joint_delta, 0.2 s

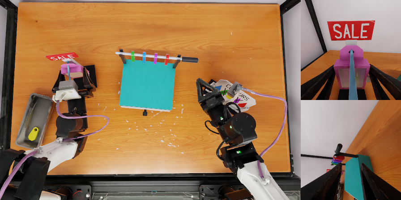R joints 14 83 32 34 -9 68, 397 -177 163, 87 39 -30, -13 -42 -90, 40. L joints -18 115 30 84 -25 0, 442 247 127, 99 14 -2, 14 -99 0, 71. Camera 298 -3 755, 8 -2 -100, 0 -100 2

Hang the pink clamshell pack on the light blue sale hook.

R510640507792490702501 L504501505498503512518
